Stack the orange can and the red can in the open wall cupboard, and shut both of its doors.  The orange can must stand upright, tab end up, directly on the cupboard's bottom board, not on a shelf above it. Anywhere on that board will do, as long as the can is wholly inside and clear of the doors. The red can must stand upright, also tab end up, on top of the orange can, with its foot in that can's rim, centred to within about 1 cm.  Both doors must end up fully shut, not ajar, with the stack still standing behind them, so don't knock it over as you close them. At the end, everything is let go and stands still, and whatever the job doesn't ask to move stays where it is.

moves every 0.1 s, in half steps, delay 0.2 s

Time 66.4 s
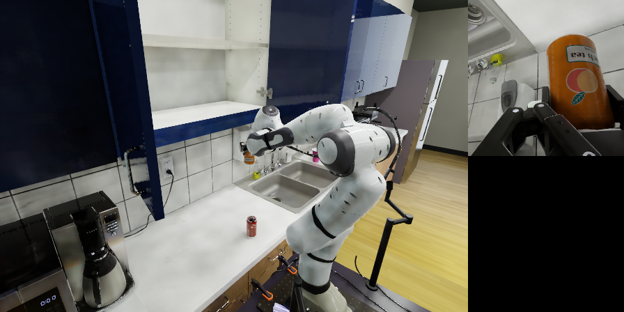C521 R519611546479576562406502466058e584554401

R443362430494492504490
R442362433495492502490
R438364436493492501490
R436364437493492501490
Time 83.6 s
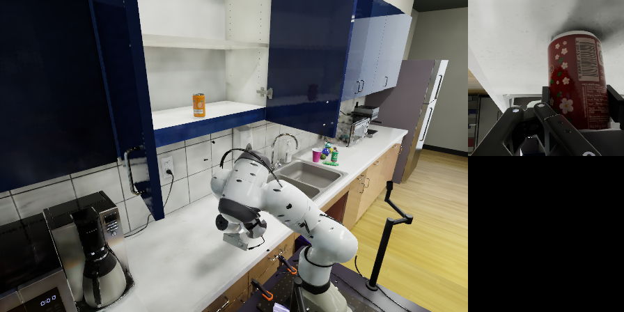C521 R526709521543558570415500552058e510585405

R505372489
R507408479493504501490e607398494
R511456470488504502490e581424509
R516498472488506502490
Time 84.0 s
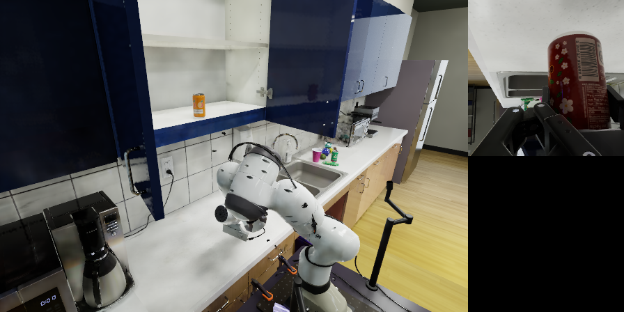C521 R525693525542554573414498551058e517579400

R517508481494506499490
R513504490496504498490
R509500495
R504500495
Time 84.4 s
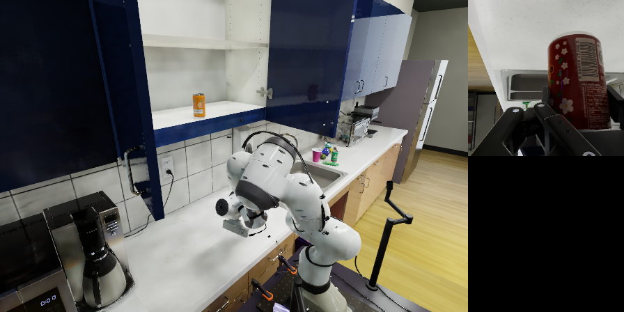C521 R525690522542557571414499551058e525572400

hold
hold
hold
hold
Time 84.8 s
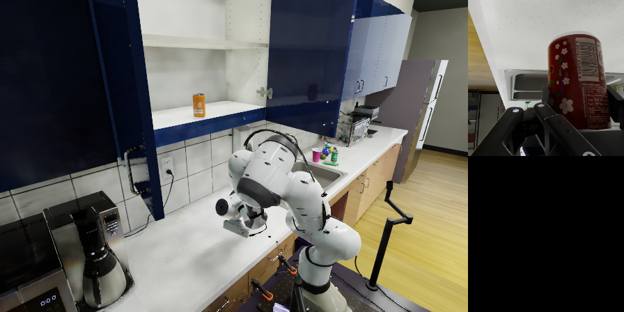C521 R527690521543557570415500552058e526571401

R498498504
R498498504
R498498504
R500498504
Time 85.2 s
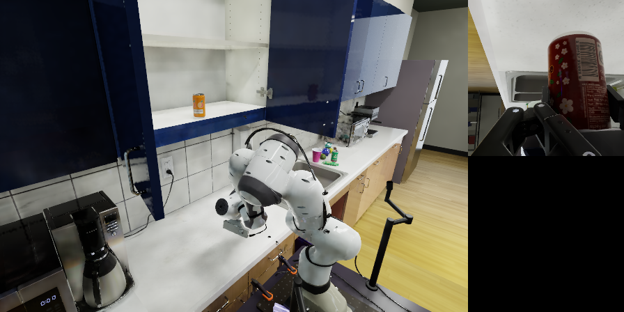C521 R526691521543558569415500553058e526570401

R498498504
R498498504
R498498504
R498498504
R498498504
R498498504
R498498504
R500498504
R500498504
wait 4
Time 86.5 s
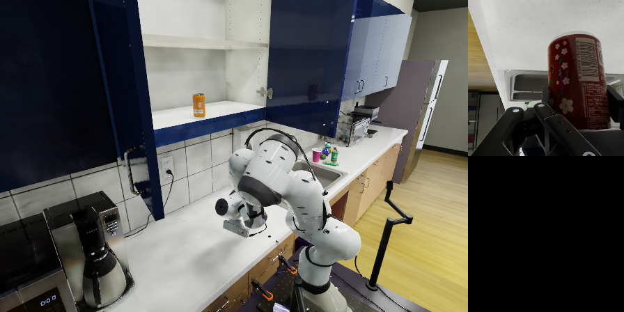C521 R526690521543557570415501552058e526570401

hold
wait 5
R487456494499494502490
R476408494499486502490
R468370488497478501490
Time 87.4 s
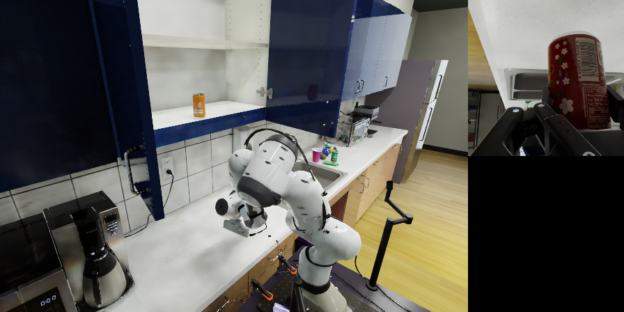C521 R526690522543557570415500552058e527570400

R471362472494474498490
R476370464489474495490
R482376462490476493490
R480374465490476493490
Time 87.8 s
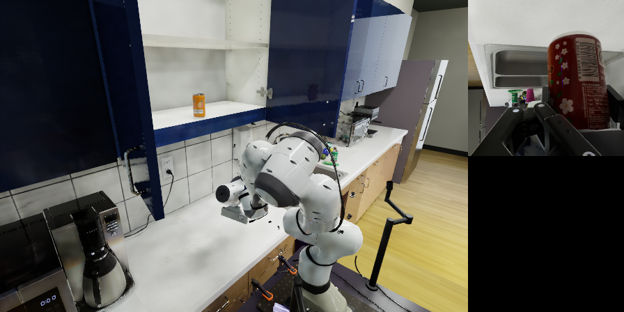C521 R520668524534555577410496542058e540565392

R481366468492476494490
R480358470494476493490
R480354470496476494490
R478352471496474494490
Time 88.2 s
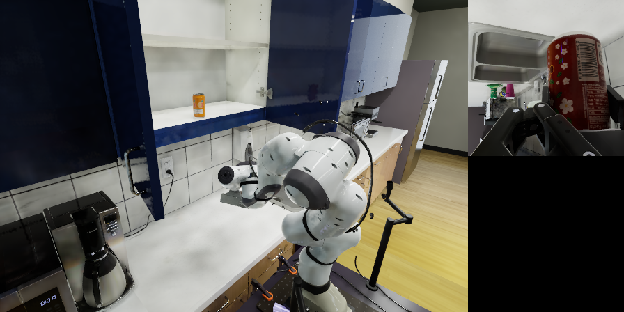C521 R516650522525557579405497532058e556562384

R474352474496474494490
R474354476496474494490
R471356477494474493490
R470360478493474495490
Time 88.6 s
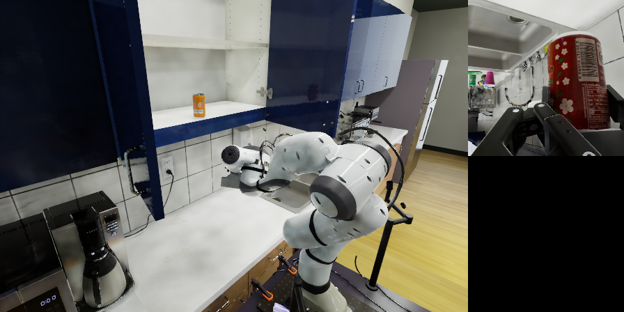C521 R511624520514555582402497518058e571564375

R467360479492472494490
R465362481492472494490
R462362482490472493490
R460364481490472493490
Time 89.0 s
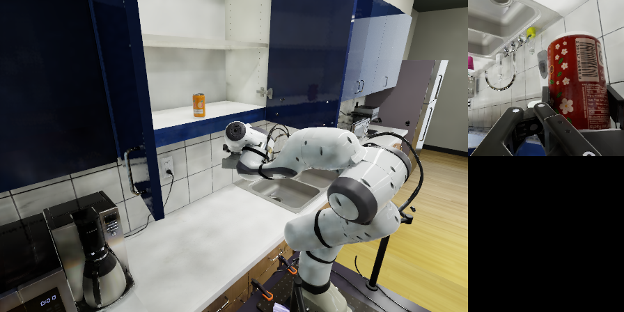C521 R507600518504554584400497506058e581565374

R458364482490470493490
R452366484490468493490
R448368489489468495490
R445368492487468494490
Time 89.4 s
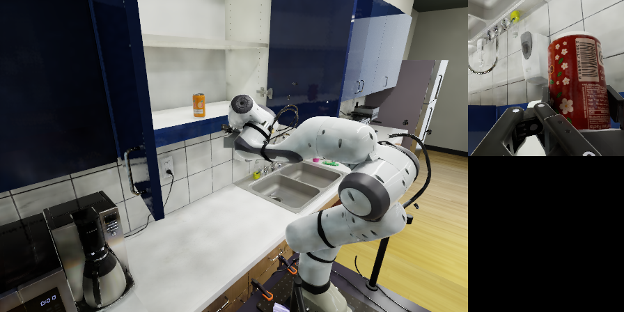C521 R503576516494553585400498494058e587565376

R441368494487468494490
R439366495488466493490
R436366496488466493490
R434364498488464493490
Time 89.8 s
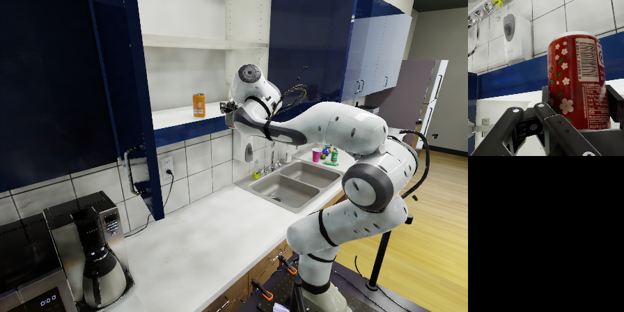C521 R500553513484553583402498482058e590562381

R432364497490464493490
R418368504490464493490
R404372511490464493490
R388410523490470493490
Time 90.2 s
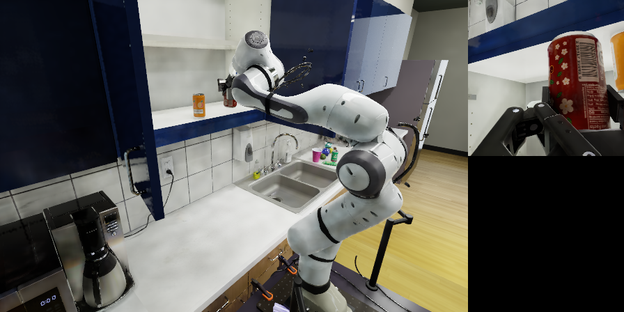C521 R495530512474553581405499470058e588558390

R375446538490476493490
R365476544490480493490
R387494534490484493490
R395504537492486494490
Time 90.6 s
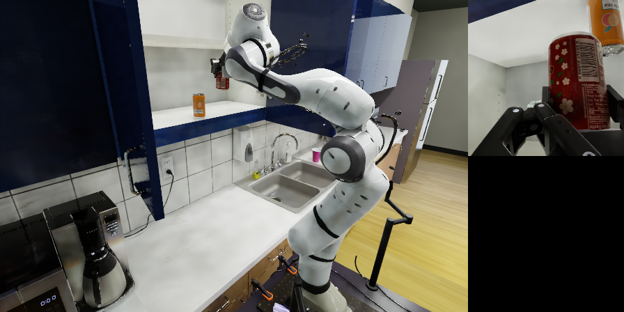C521 R485515514467554578408500461058e580554402

R405506538493490495490
R410508537495492496490
R415512535495494496490
R432512525495496496490
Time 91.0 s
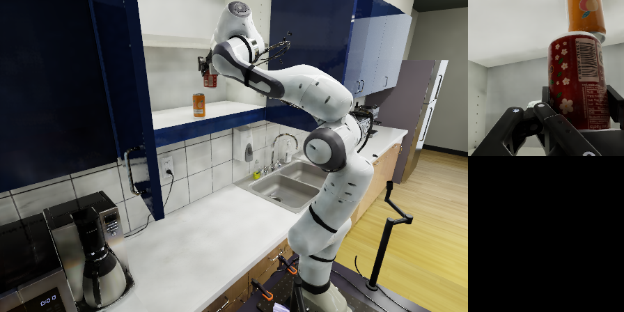C521 R474514519464556575409499458058e572552412

R446516525496496498490
R457518523
R465520522
R465518520
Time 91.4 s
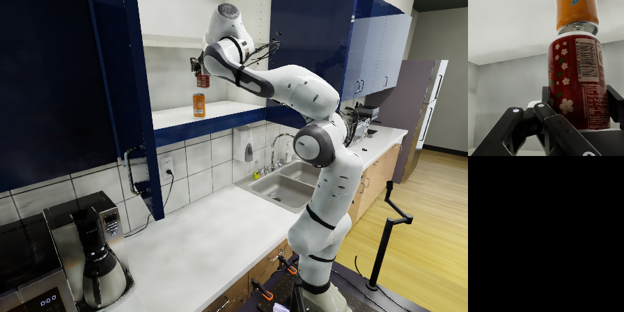C521 R466515524464556575410500457058e566553419

R462518518
R462518516
R461518516
R462516516
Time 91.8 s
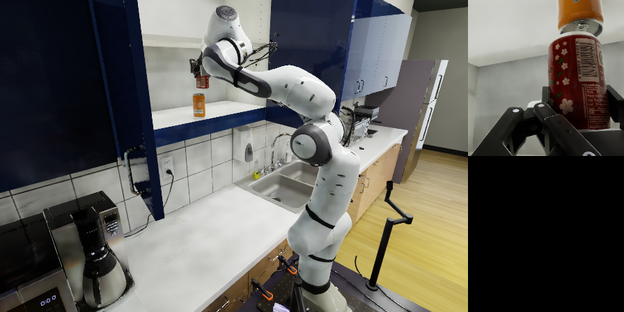C521 R464516527465557575410500457058e565553421

R463514515
R465512511
R467510505
R469508502
